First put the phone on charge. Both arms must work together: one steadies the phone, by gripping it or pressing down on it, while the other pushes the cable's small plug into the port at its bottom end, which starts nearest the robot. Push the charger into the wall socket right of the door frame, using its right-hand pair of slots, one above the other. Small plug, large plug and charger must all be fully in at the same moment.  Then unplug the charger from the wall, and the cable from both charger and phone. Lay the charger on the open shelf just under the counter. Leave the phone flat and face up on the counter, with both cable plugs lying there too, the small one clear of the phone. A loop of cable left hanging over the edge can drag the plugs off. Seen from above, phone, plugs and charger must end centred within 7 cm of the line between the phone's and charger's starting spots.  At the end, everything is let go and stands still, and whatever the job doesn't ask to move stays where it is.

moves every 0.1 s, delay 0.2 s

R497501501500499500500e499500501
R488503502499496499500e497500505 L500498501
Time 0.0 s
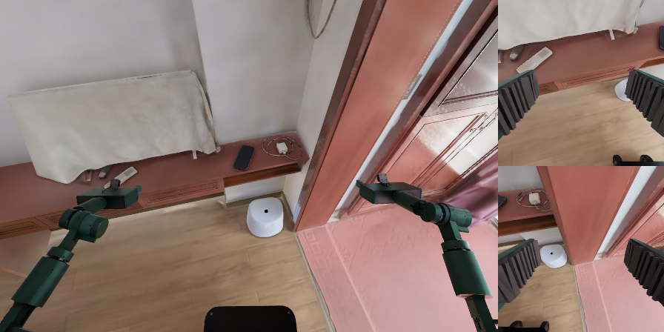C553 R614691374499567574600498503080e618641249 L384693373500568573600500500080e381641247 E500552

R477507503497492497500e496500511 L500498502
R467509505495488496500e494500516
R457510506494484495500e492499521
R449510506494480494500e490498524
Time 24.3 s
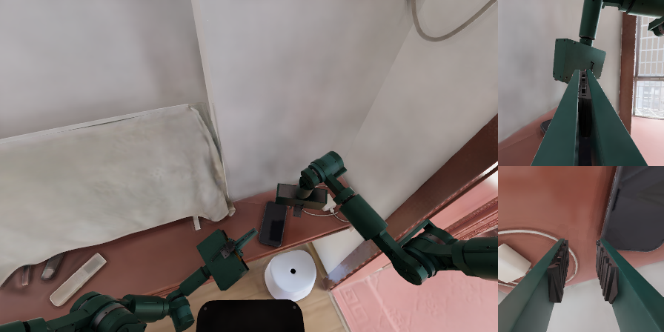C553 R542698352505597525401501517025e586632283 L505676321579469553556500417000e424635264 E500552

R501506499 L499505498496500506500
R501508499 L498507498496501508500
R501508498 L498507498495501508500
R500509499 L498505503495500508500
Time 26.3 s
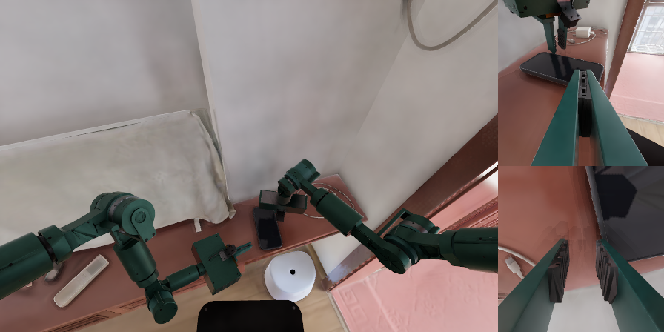C553 R529713352505596526401501515025e576630286 L500703314579536550553501415000e432612302 E500552

R492499500e499496507 L499501500499500501500e475506512
R496499500e503498507 L498501502
R497498500
R496497499 Le484505505
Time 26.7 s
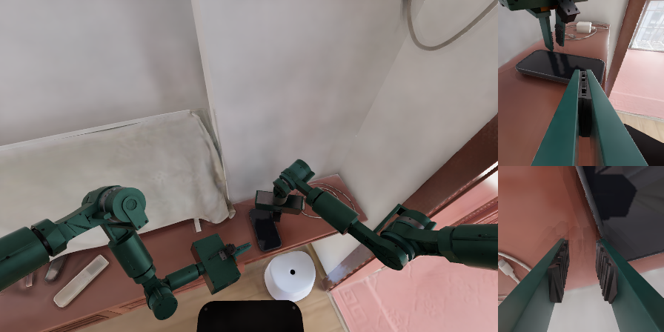C553 R525713351505596526401501515025e574628287 L500704315578538550554500416000e426613304 E500552

R496497499 Le480507506
R497497500
R499496500
R500495500e506500506
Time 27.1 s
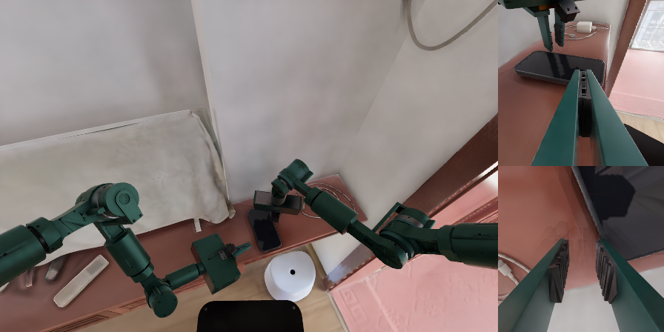C553 R524713351505597526401501515025e574628288 L500704314578538549553500415000e422614305 E500552

R500496500e507500507 Le480507504
R500496501 Le478508504
R501496500
R501496500
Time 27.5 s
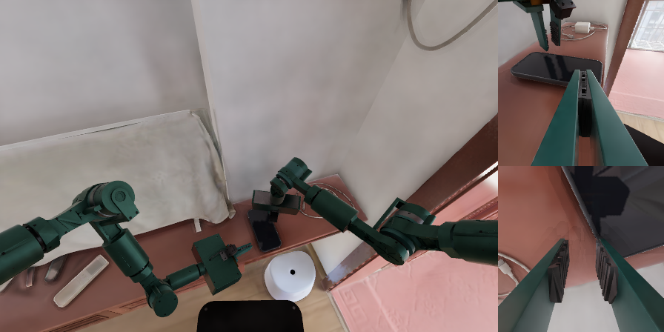C553 R523711350505597525401501515025e575627289 L500704315578538550554500416000e420615306 E500552

R501496500
R501496500 Le485506502
R501497500 Le485506502
R501497501e505500506
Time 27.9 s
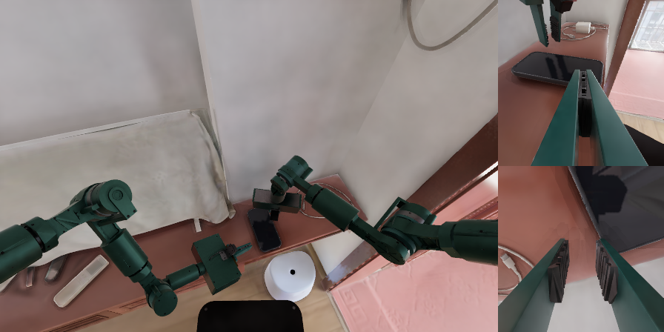C553 R524709351505596526401501515025e576627290 L500704314578538549553500415000e418616306 E500552

R501497501e506499506
R501497501
hold
hold
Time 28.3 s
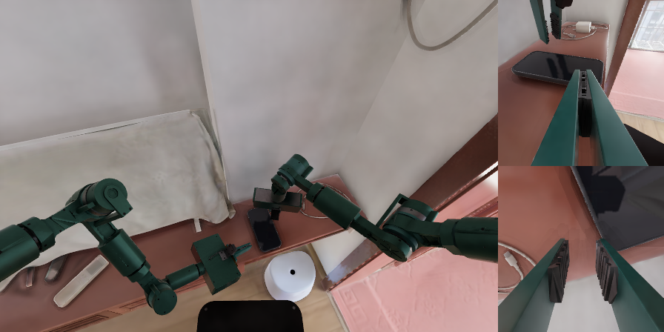C553 R524708351505597526401501515025e577627291 L500704314578538549553500415000e415617306 E500552

hold
hold
hold
hold
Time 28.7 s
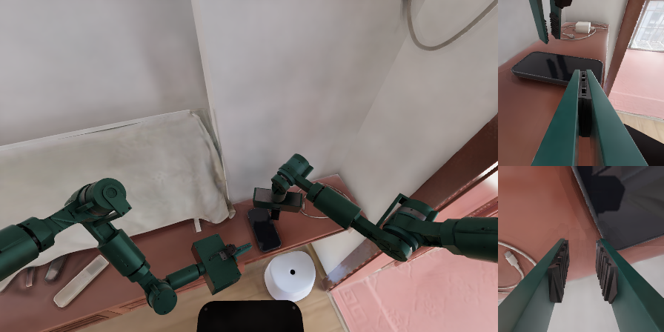C553 R524708351505597526401501515025e578628290 L500704314578538549553500415000e415617306 E500552

R506500501e505503498
R523499506499499501500e515511493
R546499513498499502500e527518488
R562497516e532520485
R565495515501500499500e530517485
R546497509e520511489
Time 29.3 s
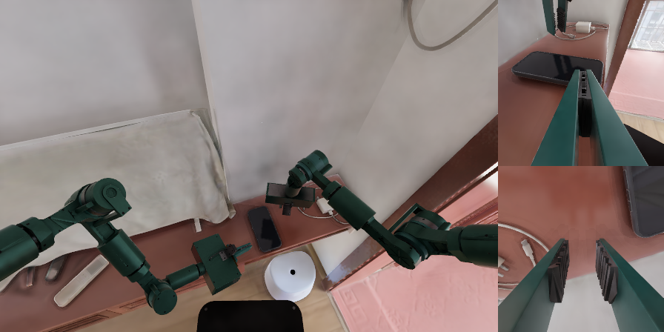C553 R541707356502597524401499513025e585633287 L500704314578538549553500415000e415617306 E500552

R520500503e508504496
R504500500
hold
hold
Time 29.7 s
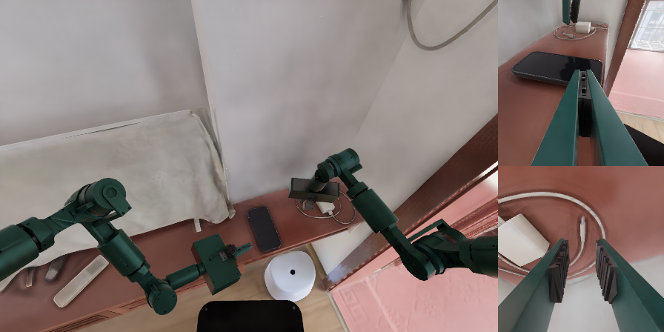C553 R554706359504597525401501513025e592637284 L500704314578538549553500415000e415617306 E500552

hold
R500500501 L501501501
R500501501 L501502502
R500503501 L502504502
R500505501 L504506503
R500506501 L505508504
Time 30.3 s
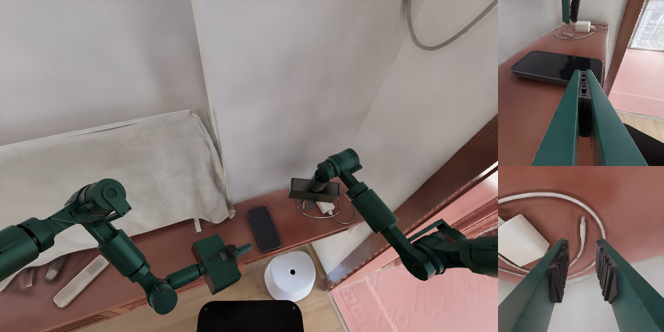C553 R554707359504597525401501513025e592637284 L501705315578538549553500415000e415618305 E500552

R500507502500499499500 L505508506e494508494
R500507502e504497506 L505509505e493509494
R500507502e505497506 L505509505
R501507503 L507507504
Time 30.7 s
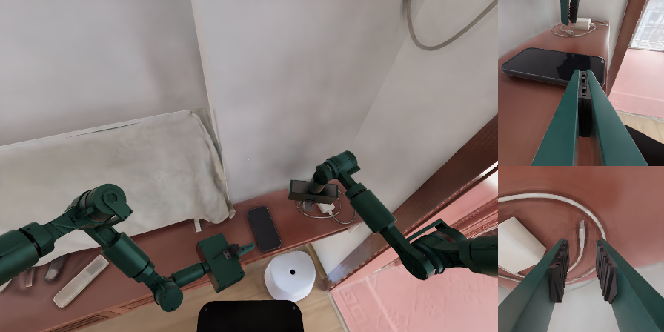C553 R553710359504597525401501512025e592636285 L503708317578538549553500415000e415620303 E500552

R500507502500499500500 L508506504
R500506502500499500495 L509504503
R500505501499499500495 L511502502500499500500
R500503501 L511501501e500507492
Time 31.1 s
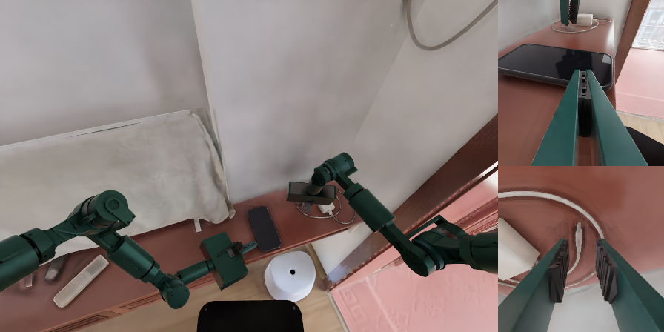C553 R553713360504597525401501512023e593636286 L506711319578538549553500415000e416623300 E500552

R499502501 L511500501500498500500e499507492
L511500501500497500500
L512501501
L512500501500498500500
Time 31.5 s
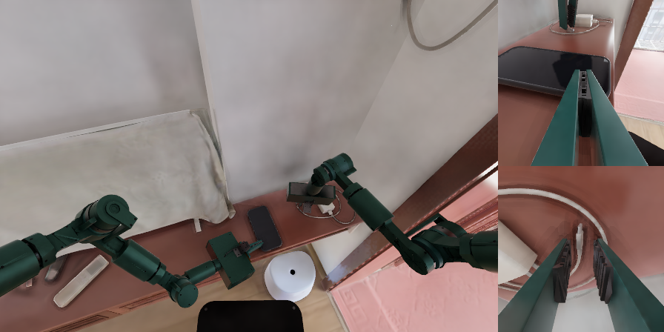C553 R553714360504597524401501511021e593635287 L511711320577538552556501417000e418625297 E500552

Re505499503 L512499502500497500500
Re506499503 L512500502500497500500e502507490
L512500502500497500500e500508490
L511500502
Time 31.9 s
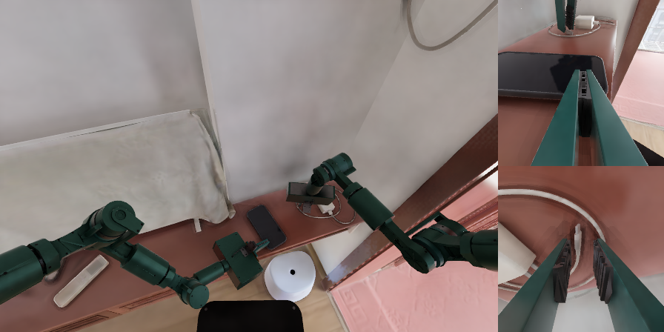C553 R553714360504597524401501511021e593635287 L517711321575538554559501419000e422626294 E500552

L511500504499498500500
L511500505500497500500
L510500505500497500500e504506489
L510500506e502506490
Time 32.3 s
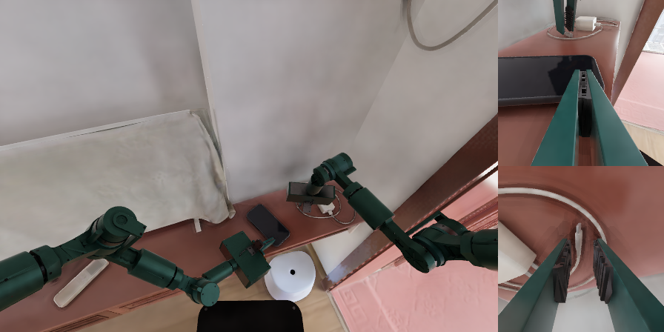C553 R553714360504597524401501511021e593635288 L522711323572538558562501422000e424628290 E500552

L510500507499498500500
L509500508500497500500
L509499508500497500500
L508500507500497500500
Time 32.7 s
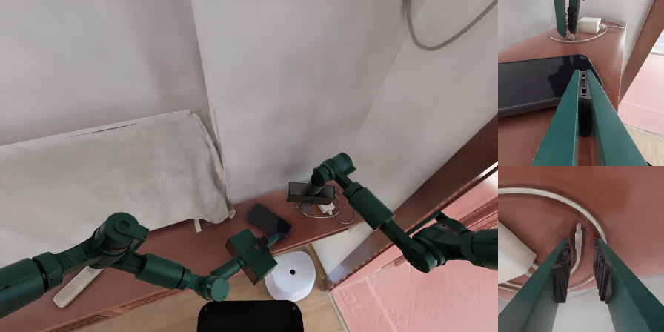C553 R553714360504597524401501511021e593635288 L526711327570538560565501424000e427629286 E500552

L508500509
L508500509500498500500
L507499509500497500500
L505497506
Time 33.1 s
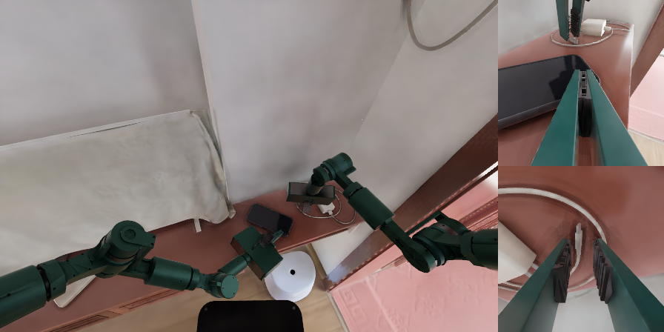C553 R553714360504597524401501511021e593635288 L529711331568538563567502426000e431629282 E500552

L503496504499499500500
L501493501
L499490498
L497489498501501499514
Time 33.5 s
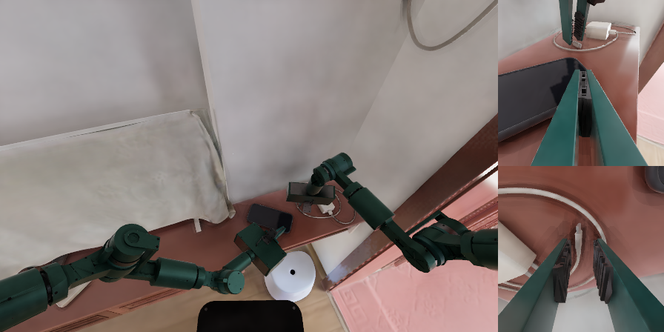C553 R553714360504597524401501511021e593635288 L531710332567539564569501427000e433628282 E500552

L496488498501501498505
L495488498503501497500
L494488500504501495500
L493488500505502493506
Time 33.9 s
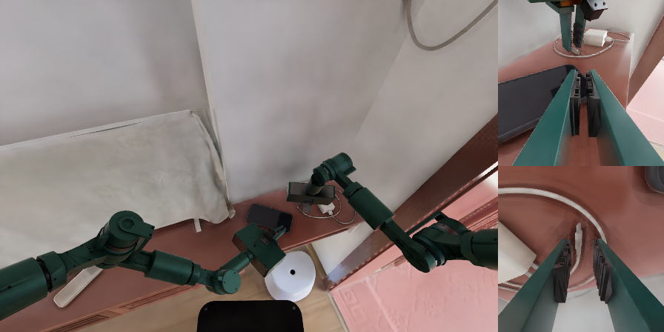C553 R553714360504597524401501511021e593635288 L529704331569534564568500426002e429628287 E500552

L492488500506502493506
L492489499507502493506
L493488499507502492505
L493488499506502492505
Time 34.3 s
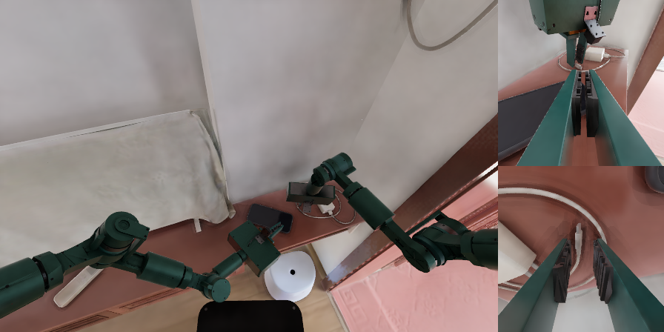C553 R553714360504597524401501511021e593635288 L526700330574522564565500424007e426630286 E500552

L493489499506502493500
L495494499504501496500e492508491
L496494499503501496500e493508491
L495492499504502495500
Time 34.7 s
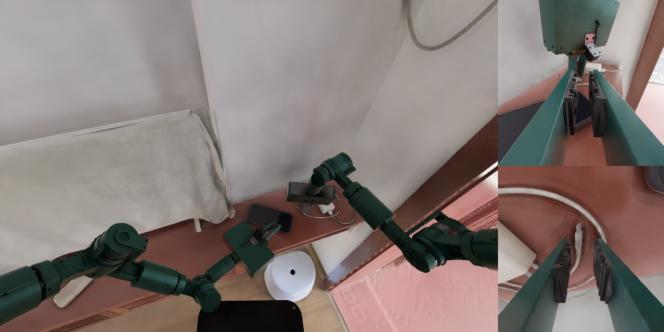C553 R553714360504597524401501511021e593635288 L524695330577509563564499423011e424633282 E500552

L495493500504501496500
L496493499504501496505
L497493499504501495505
L497494499503501496500
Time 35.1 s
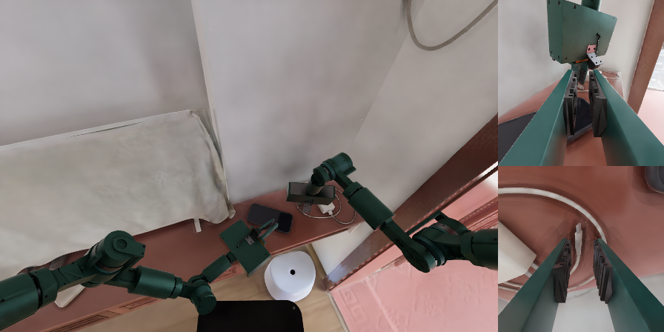C553 R553714360504597524401501511021e593635288 L521693331578500562562500422014e422635278 E500552

L497495498503501497500e499505489
L497495499503501497500
L497496499502501497500
L498496499502501497500
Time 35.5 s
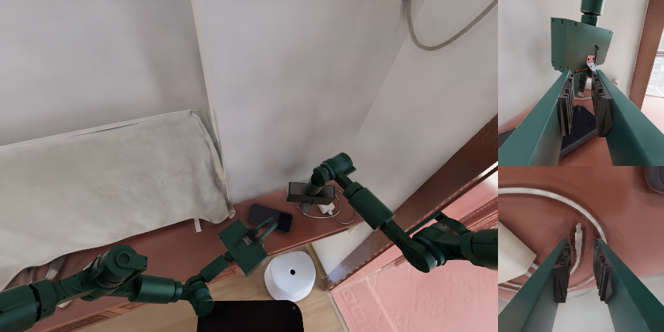C553 R553714360504597524401501511021e593635288 L520690331579493561561500421016e424637272 E500552

L498496499502501498500
L499496498502501498500e501504493
L498496500502500497500
L499499499
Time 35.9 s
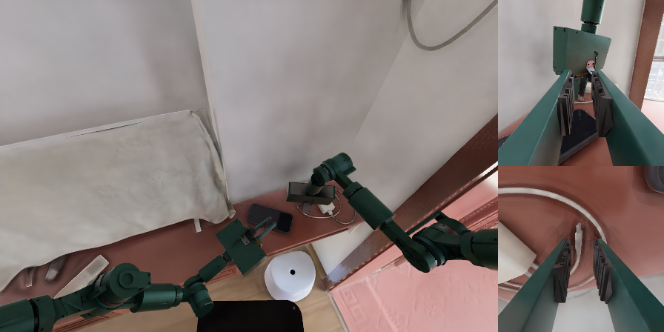C553 R553714360504597524401501511021e594635288 L519688330579488560560501420016e426639266 E500552

Re505502502 L498499499501501499506
Re505500502 L498497500501501498506
R501498501 L498497500501500498500
L498497500502500497500
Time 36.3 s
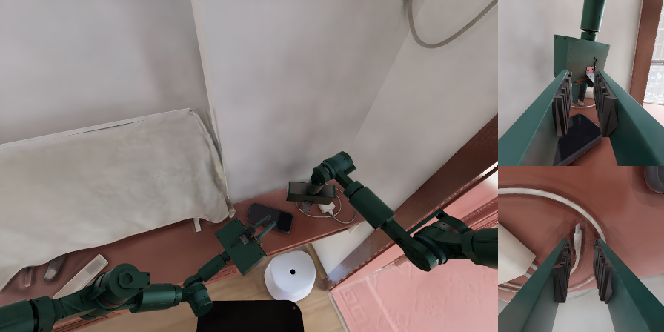C553 R553709363504597524401501511021e595630291 L518681333579485559560500420022e426635268 E500552

L498498500502501497500
L498499500
L498498500502500498500
L498498500502500498500
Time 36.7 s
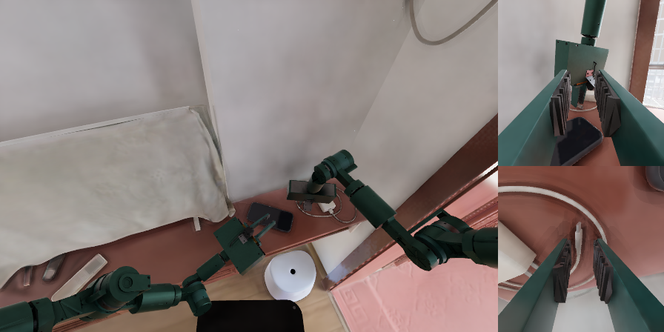C553 R553707363504597524401501511021e595630291 L518678332579481558559500419022e426635268 E500552

Le501501503
hold
hold
hold
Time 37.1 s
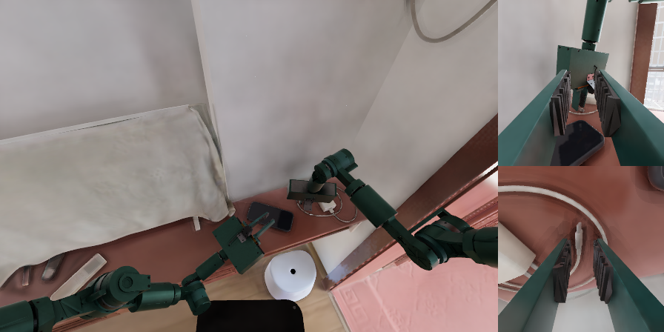C553 R553707362504597524401501512021e594631290 L517678332580479557558501419022e425635270 E500552

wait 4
R500501500
R501503500
R501503501
R501503501
R501503500
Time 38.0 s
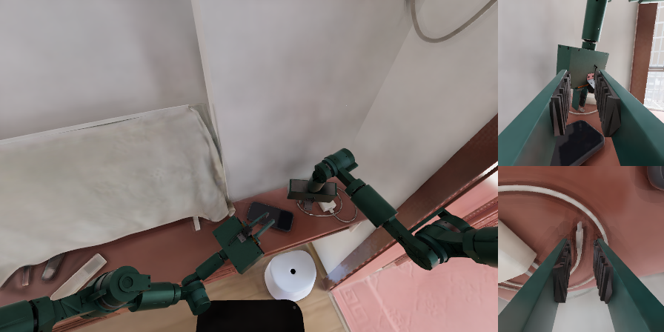C553 R554707362504597524401501512021e594631290 L517677332580479557558501419022e425635270 E500552

R501503500
R501502501
R501501501500500500479
R500501500500500500479
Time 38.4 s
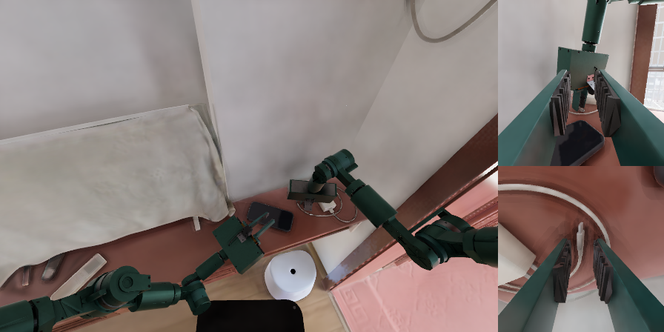C553 R554708362504597524401501512021e595631290 L517677332580479557558501419022e425635270 E500552

R500501500500500500488
hold
hold
hold
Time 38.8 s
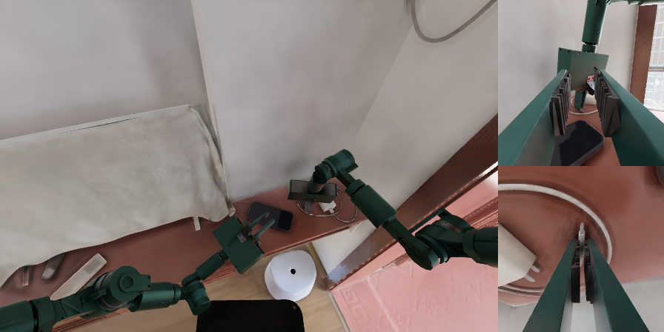C553 R554708362504597524401501512005e595631290 L517677332580479557558501419022e425635270 E500552

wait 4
R500500500500500500514
R500500500500500500507
hold
hold
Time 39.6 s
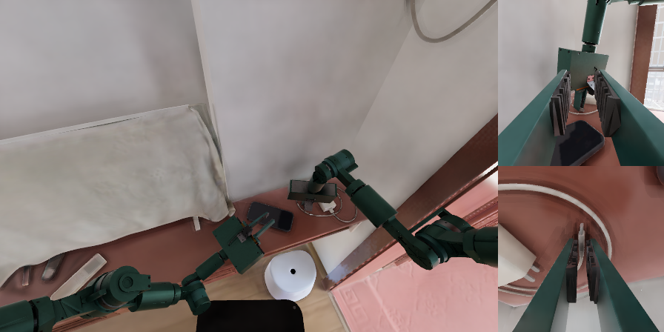C553 R554708362504597524401501512014e595631290 L517677332580479557558501419022e425635270 E500552

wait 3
R500500501
R500499502
R501500503
R501502502
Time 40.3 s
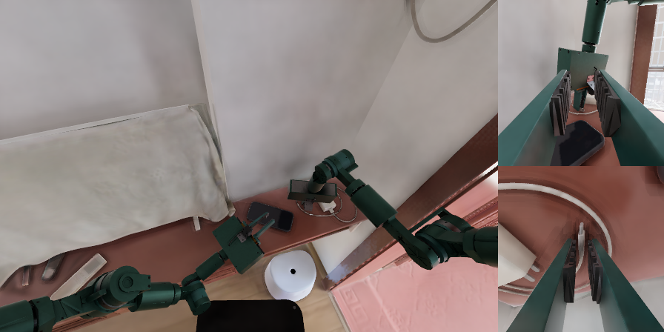C553 R554708363504597524401501512012e595630290 L517677332580479557558501419022e425635270 E500552

R500501501500500500488
R500500501500500500488
hold
hold
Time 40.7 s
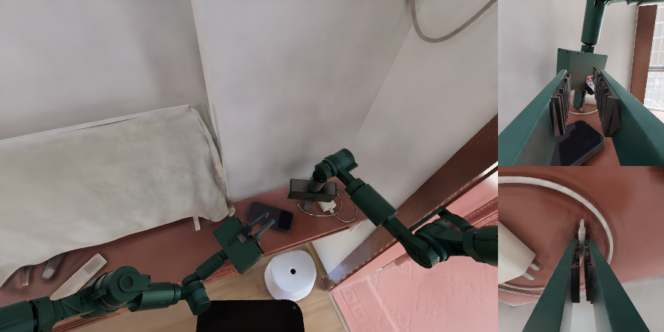C553 R554708363504597524401501512005e594630291 L517677332580479557558501419022e425635270 E500552

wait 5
R497496499500502501496e497501498
R488485498500506503496e488501496
R479470497499512504496e475499495
R475457493498518505496e464496493
R475449487497524507496e458494490
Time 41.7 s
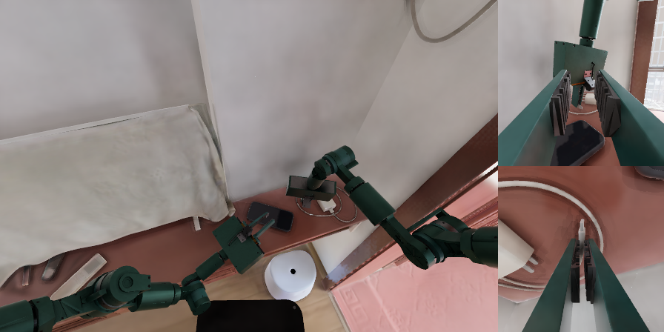C553 R550701362503597523403498522005e588629289 L517677332580479557558501419022e425635270 E500552

R480447479494528508496e455491488
R486448471491530508496e453487487
R490453464489531508496e455485486
R493460460488529507496e460484486
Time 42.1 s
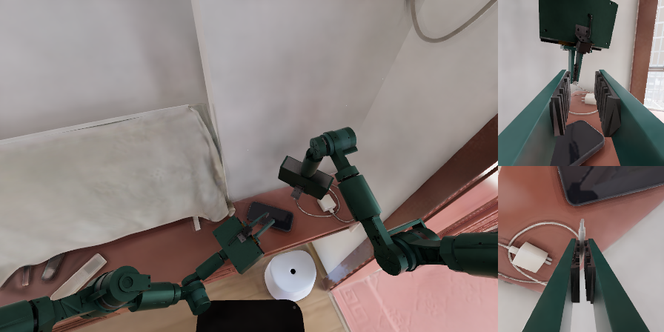C553 R541676352500599512425492565005e569625284 L517677332580479557558501419022e425635270 E500552

R494468460488525506496e466485488
R495477467489520505496e475487490
R497487479493512503496e485492495
R499495493498504501496e495498498
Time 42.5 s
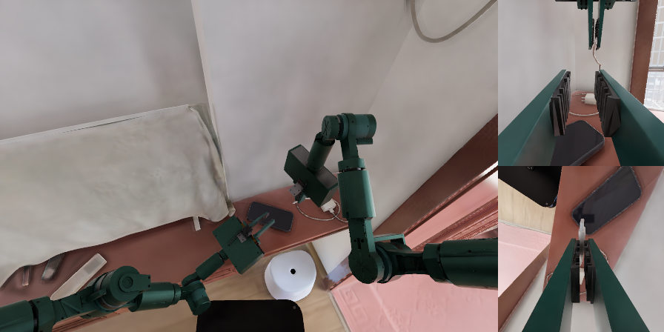C553 R539664338494600497450499587005e557620280 L517677332580479557558501419022e425635270 E500552

hold
hold
hold
hold
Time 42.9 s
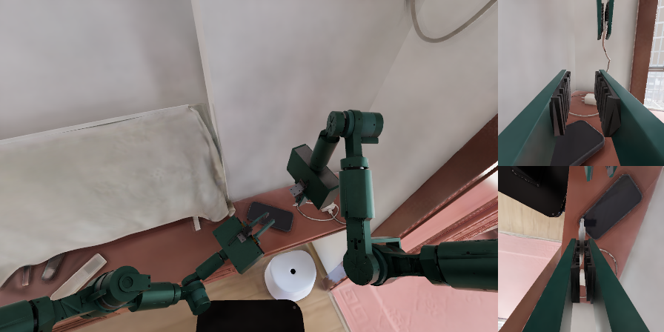C553 R539662337493600496453500588005e554618279 L517677332580479557558501419022e425635269 E500552

L498503500e500501498
L492510500501499503500e499503492
L485516501502497506500e499505484
L480517501502496506500e499506477
L481511499503496505500e499506471
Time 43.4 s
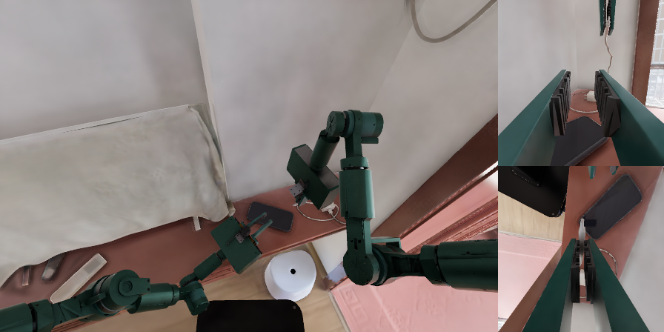C553 R539662337493600496453500588005e554618279 L513681333579481558560505420022e424636266 E500552

L484501497505497504500e499505467
L490488495505497502500e500503466
L497477491505498498500e498502466
L505468486504499495500e497501471
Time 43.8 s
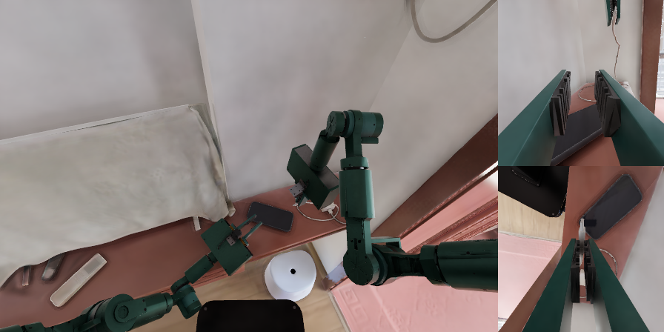C553 R539662337493600496453500588005e554618280 L506681333577482561563514424022e424638254 E500552

L506469487503499494500e497500474
L507474487502500494500e500499481
L504484493501500497500e502499487
L502495497e504499493
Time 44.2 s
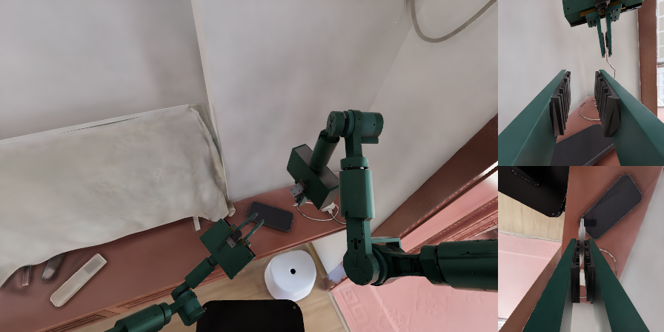C553 R539662337493600496453500588005e554618280 L509667328575472560565513425022e423638244 E500552

Le505499497
Le505499498
Le505499498
Le505499498
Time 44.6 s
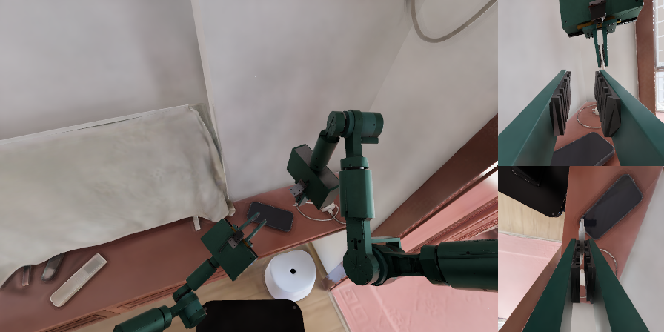C553 R539662337493600496453500588005e554618280 L509666327574471560565512425022e422639241 E500552

Le499501499
L501502501498501502500e496502496
L501503501497502504500e492502490
L501503500496502506500e489503487
L502501499495502507500e487503483
L502500496494502507500e486502482
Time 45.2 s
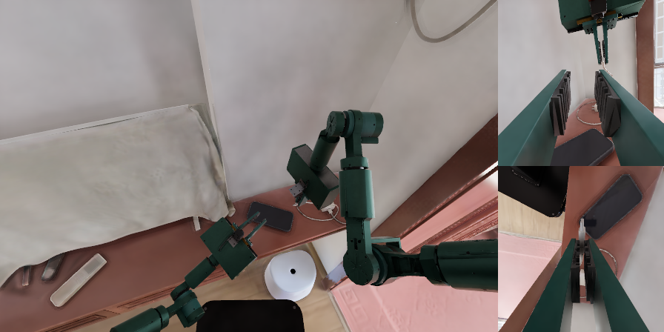C553 R539662337493600496453500588005e554618280 L510666327577478560563513424022e419639238 E500552

L501497494493502507500e484501480
L500493491492501506500e483500478
L499489489492500505500e483499477
L498487486492500504500e483498478
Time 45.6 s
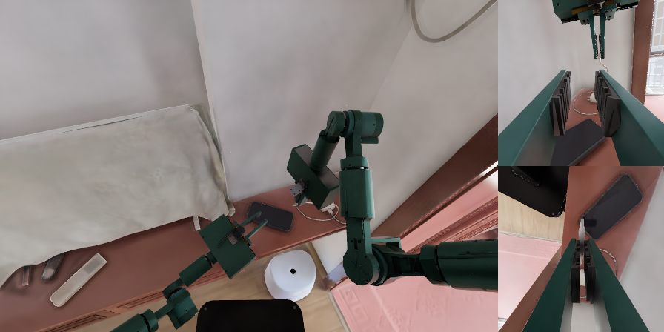C553 R539662337493600496453500588005e554618280 L510664326580492560560511421022e413639229 E500552

L497485485492499503500e484498479
L497485484492499503500e486497481
L497487485493499502500e488497484
L497490489495499501500e491498489
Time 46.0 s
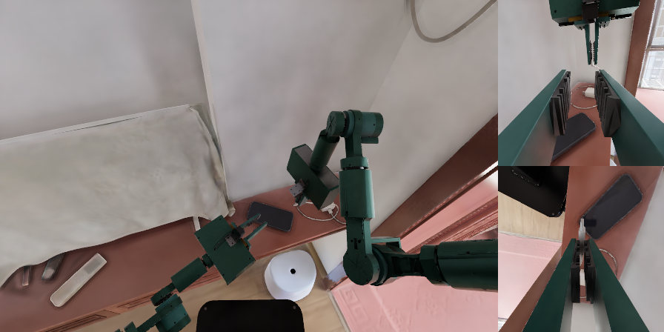C553 R539662337493600496453500588005e554618280 L509657320579504561561504421022e407639221 E500552

L498495493496500500500e495499494
L499498497e498500497
hold
hold
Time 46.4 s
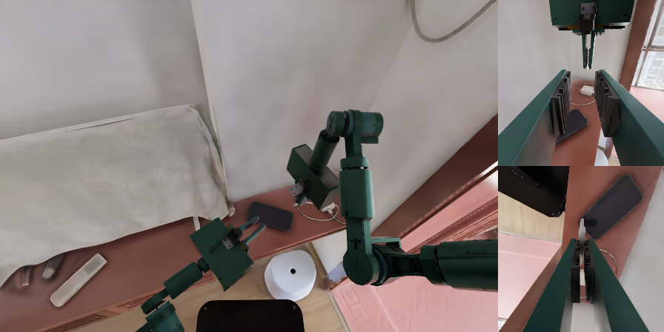C553 R539662337493600496453500588005e554618280 L508654317579507561562501421022e404638217 E500552

hold
hold
L504500502e502501503
L511499510501501502500e503505517
L519498519502503506500e502510534
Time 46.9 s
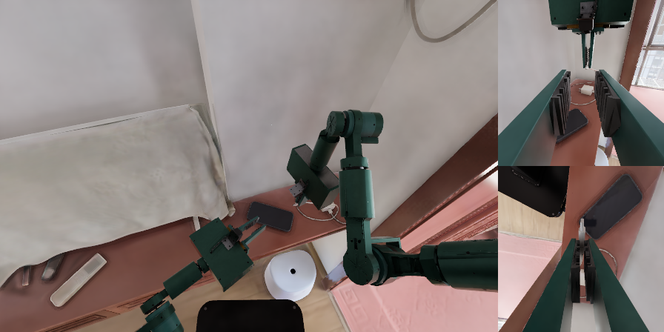C553 R539662337493600496453500588005e554618280 L508654317578508562562501421022e404639220 E500552

L526499524502506509500e502511549
L530502524503508512500e502509559
L531504520504510514500e503505561
L527508515504511516500e503500560
